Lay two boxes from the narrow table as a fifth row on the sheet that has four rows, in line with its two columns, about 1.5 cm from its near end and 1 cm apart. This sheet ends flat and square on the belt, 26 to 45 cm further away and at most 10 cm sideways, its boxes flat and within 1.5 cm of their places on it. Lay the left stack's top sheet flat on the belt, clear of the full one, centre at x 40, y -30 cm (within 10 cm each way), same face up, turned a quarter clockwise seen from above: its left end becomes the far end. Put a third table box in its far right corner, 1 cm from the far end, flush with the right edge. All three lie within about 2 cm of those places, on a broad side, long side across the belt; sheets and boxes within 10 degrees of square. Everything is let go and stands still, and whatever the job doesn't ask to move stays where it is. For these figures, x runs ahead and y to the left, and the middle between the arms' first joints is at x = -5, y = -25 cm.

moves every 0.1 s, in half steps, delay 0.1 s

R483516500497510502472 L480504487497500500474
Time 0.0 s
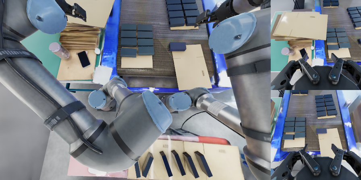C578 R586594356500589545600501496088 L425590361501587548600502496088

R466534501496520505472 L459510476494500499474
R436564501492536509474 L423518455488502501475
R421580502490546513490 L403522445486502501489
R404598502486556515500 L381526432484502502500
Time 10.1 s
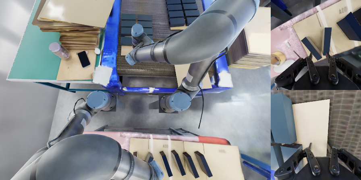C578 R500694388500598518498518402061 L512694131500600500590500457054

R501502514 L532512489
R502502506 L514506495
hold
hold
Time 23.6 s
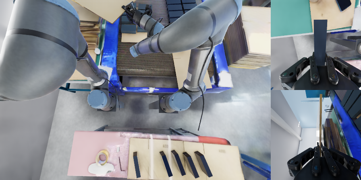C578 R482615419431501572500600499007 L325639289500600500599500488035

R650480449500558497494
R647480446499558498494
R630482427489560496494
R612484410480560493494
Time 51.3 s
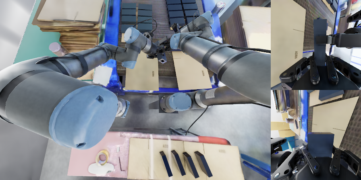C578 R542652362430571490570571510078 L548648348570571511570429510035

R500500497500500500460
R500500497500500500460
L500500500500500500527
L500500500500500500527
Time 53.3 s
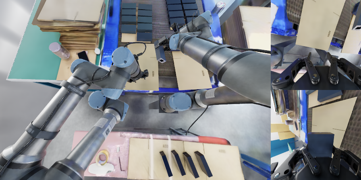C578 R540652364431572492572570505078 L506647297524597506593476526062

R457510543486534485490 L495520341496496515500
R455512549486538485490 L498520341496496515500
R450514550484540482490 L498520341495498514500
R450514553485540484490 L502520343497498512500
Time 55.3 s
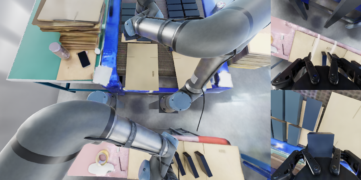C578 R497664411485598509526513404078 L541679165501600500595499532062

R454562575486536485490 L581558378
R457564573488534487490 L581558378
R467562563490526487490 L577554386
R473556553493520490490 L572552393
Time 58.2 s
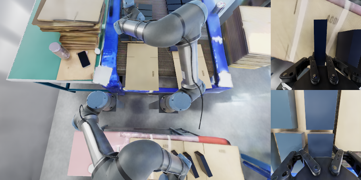C578 R485695432500600500498500400087 L566717128500600500595500532035

L502496499500500500465
L502496499500500500465
hold
hold
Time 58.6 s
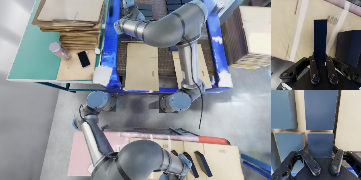C578 R485695432500600500498500400087 L565716128500600501595500532035

hold
R500474500 L500474500
R500448500 L500450500
R510402493502494503500 L502406499
R518376484505486506500 L502380499
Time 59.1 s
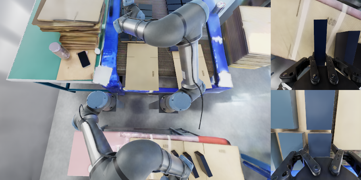C578 R486688431500600500499500400087 L565709128500600501595500532035

R549390453512466516500 L492358513
R571422431518450521500 L482358526
R589446415522440526500 L455392567
R587446416524440525500 L434426598
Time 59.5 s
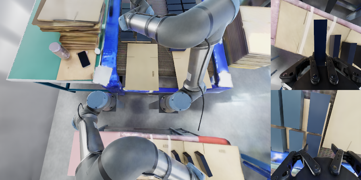C578 R495673422490599506521508402087 L563687131500600501595500532035

R589448415522440526500 L416456624
R586448415522440526500 L416458621
R586448415522440526500 L416464621
R586448415524440525500 L416462621
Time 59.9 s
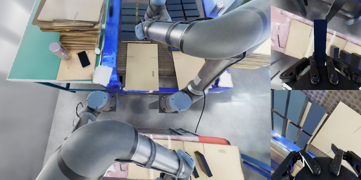C578 R513664405468594512556529422087 L547677155500600501595500532035

R588448414524440525500 L417462623
R586450415522440526500 L417462623
R588450414522440526500 L417464623
R588450414522440526500 L417464623
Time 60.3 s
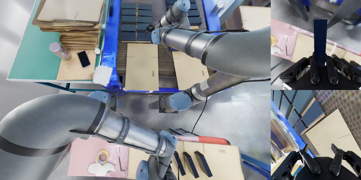C578 R527657391452587510572546448087 L534671174500600501595500532035

R588450411523440523500 L420466626
R588450411522440526500 L424466628
R583452417521444524500 L430466633500500497490
R578454424520448523500 L437466635
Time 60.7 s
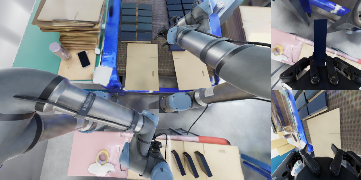C578 R545648373435576498576564489087 L518664200500600500595500532035

R559462443516460515500 L445468639501502494490
R545472456512470513500 L452470642501502494490
R522484479506486508500 L460472646502502493490
R510490493504494505500 L467472648502500493490
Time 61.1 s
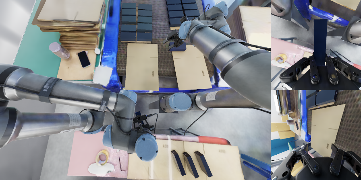C578 R553643365430571490571570508087 L510659222504600500595496531035

R500494503 L475474649504502492490
R500496503 L481476650503502490490
R498496501 L488478650503502490490
L494478650502502489490
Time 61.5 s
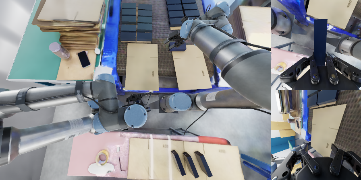C578 R554642364430570489570571510087 L505654249509600502595491529035

L499478648503502488490
L501478650503502488490
L509480648505502486490
L516480651504504485490
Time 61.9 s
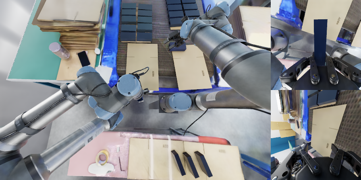C578 R554642364430570490570571510087 L505650276517598504594483528035

L535482649506506478490
L544482647506506475490
L559486641507506470490
L567486638507506470490
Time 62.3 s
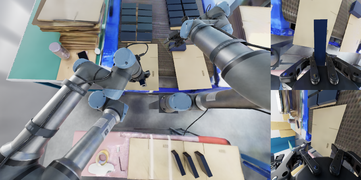C578 R553642364430570490570571510087 L512646303531595507592469524035

L581490630506508465490
L588488626508508464490
L593490623508508461490
L595490622510508460490
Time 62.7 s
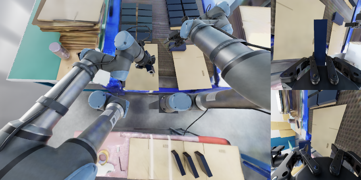C578 R553642364430570490570571510087 L526644327551586509584448518035

L592502608508508464490
L590510595507508470490
L569524558504504482490
L554530532501502492490
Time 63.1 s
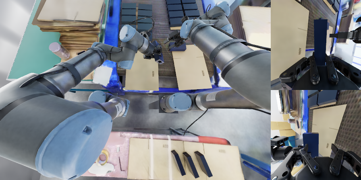C578 R553642364430570490570571510087 L543644346568572510571431511035

L526524505
L511512504
hold
hold
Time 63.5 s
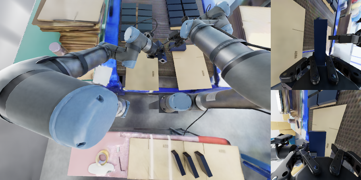C578 R553642364430570490570571510087 L548648348570571510570429510035

R482510496499502498500
R463520491
R452534486
R454538489
R461540492
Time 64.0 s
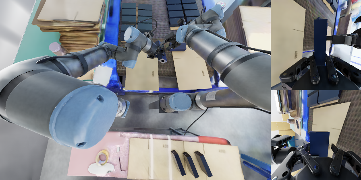C578 R547646363430571490570571509087 L548648348570571510570429510035

R464540492
R479526496
R490514497
R502504499497500500460
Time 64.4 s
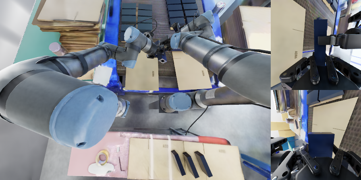C578 R542651362430571490570571510087 L548648348570571510570429510035

R502504499497500500460
R502504499497500500460
R499502498500500500460
R499502498500500500460
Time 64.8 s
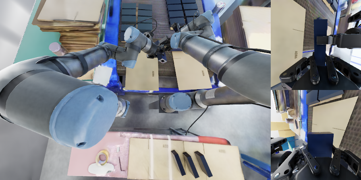C578 R542651362430571490570571509078 L548648348570571510570429510035

R499502498500500500460
hold
hold
L502500499500500500527
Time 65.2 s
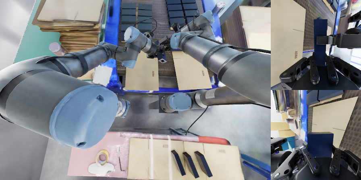C578 R542651362430571490570571509078 L548648348570571510570429510035

L502500499500500500527
L502500499500500500527
L500500500500500500522
L483482498500500500509
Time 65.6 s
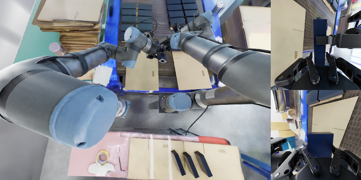C578 R542651362430571490570571509078 L548648348570571510570429510063

L466466495
L436438491
L415428487
L383434488502500499525
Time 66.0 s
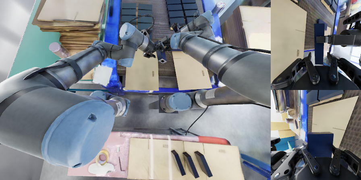C578 R542651362430571490570571509078 L540641347570571510570430510062

L367452490502500499525
R500506507495510496490 L354470493500500500525
R500510517492520493490 L354472493500500500513
R500520530486538485490 L352474494
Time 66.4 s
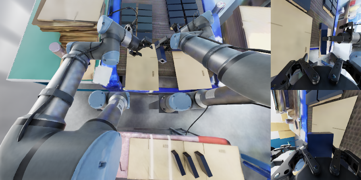C578 R542652363431571491571570505078 L516632345570571510570429510087

R499526538484546479490 L354472495
R498532544479556476490 L364476495
R501532547479558476490 L372478497
R501532547479560476490 L404484495
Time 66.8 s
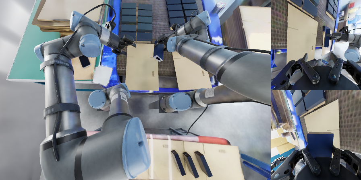C578 R541656369439579502577560476078 L490628345570571510570429510088

R501532547479560476490 L428488497
R499532548479560476490 L466494498
R500532550479560476490 L484498499
R500530550479558476490
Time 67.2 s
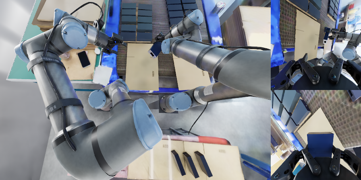C578 R542663379457590512567540437078 L478626344570571510570429510088

R500530550479560476490
R499530548479560476490
R499530548479560476490
R500536553479558476490
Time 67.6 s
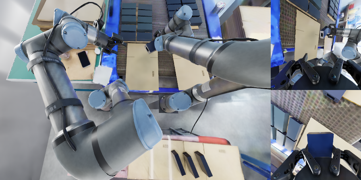C578 R542668386474596512546523414078 L478626344570571510570429510088

R501544557478560474490
R499552561479556476490
R497556562482554476490
R497548552487540482490
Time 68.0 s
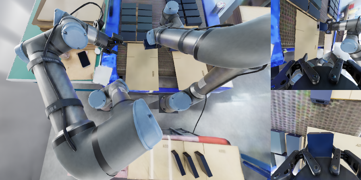C578 R542676396492600505514506401078 L479626344570571510570429510088

R499540541490530487490
R501520522496514495490
R501510512499506498490
hold
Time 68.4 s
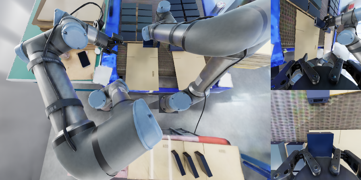C578 R541682403500600500497500400078 L479626344570571510570429510088

hold
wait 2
R501520502
R501542502500502500490
R501552502
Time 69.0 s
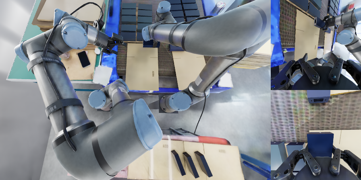C578 R541684403500600500497500400078 L479626344570571510570429510088

R503548500
R502540499
R502536499
R500522500500500500514
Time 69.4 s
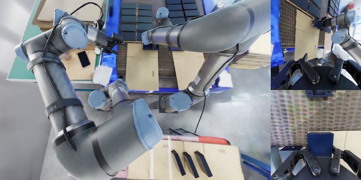C578 R541692403500600500496500400078 L479626344570571510570429510088

R500510500500500500510
R500502497500500500510
R500502497499500498506
hold
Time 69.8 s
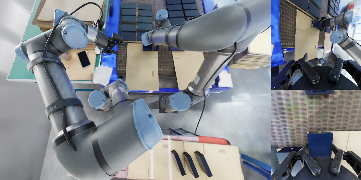C578 R541694403500600500496500400087 L479626344570571510570429510088

hold
hold
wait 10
R500478500
R500456500
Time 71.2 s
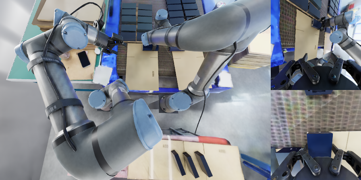C578 R541694403501600499496499400087 L479626344570571510570429510088

R499416498
R499394496
R497374477
R498372461
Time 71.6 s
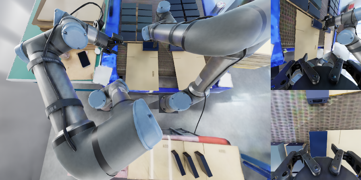C578 R541680402501600499496499400087 L479626344570571510570429510088

R499380448
R499394448
R499420458
R499442468
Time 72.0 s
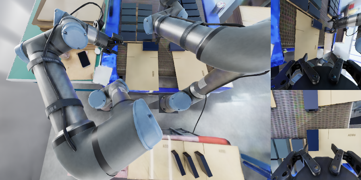C578 R541658393501600499496500400087 L479626344570571510570429510088

R501470484
R500484493
R500496500
hold
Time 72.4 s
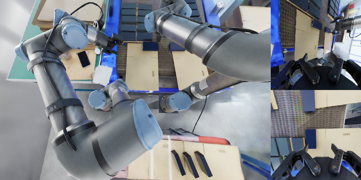C578 R541654391501600499496499400087 L479626344570571510570429510088

hold
hold
hold
hold
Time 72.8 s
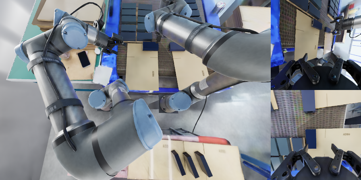C578 R541654391501600500496500400087 L479626344570571510570429510088

hold
hold
hold
hold
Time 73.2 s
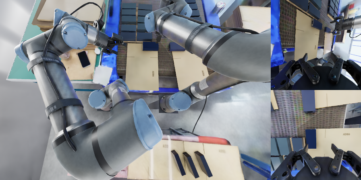C578 R541654391500600500496500400087 L479626344570571510570429510088

hold
hold
hold
hold
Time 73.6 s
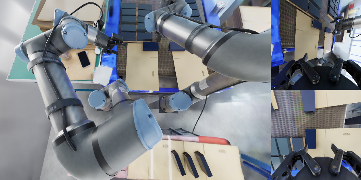C578 R541654391500600500496500400087 L479626344570571510570429510088

done
